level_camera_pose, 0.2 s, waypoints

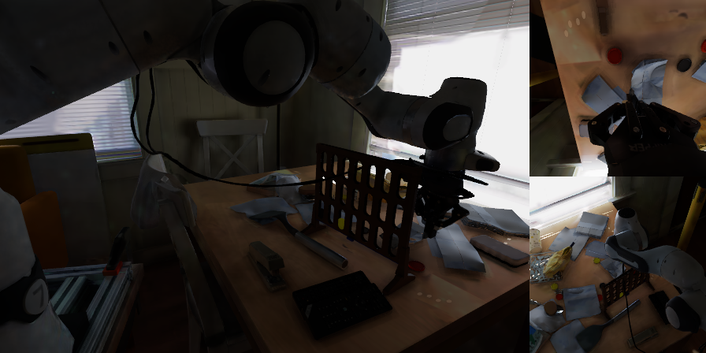R 394 343 620, 1 100 7, -48 -6 88, 9. Camera 392, 0 31 95, 100 0 0
R599586405501600507452494588009

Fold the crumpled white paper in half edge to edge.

R598586406501600507452495587003
